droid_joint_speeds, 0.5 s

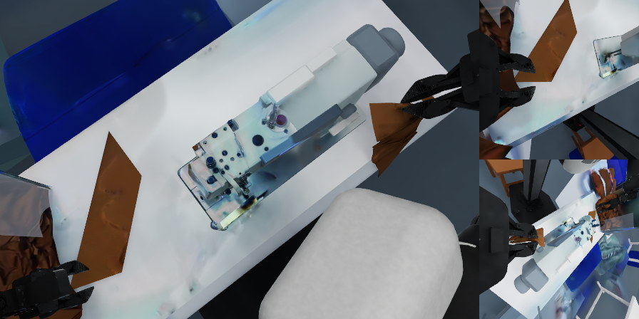R joints 90 -41 -93 -151 -49 35 56, 211 -348 296, 32 45 -83, 81 -59 -1, 9. L joints -4 59 -13 -87 -10 -16 -82, 338 369 55, -12 -39 -91, -95 30 0, 35. Camera 192 51 1015, 17 -12 -98, -60 -80 0

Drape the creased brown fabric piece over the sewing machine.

[-0.05, -0.13, -0.33, 0.20, 0.00, -0.18, 0.48, 1.00, 0.00, 0.00, 0.00, 0.00, 0.00, 0.00, 0.00, 0.63]
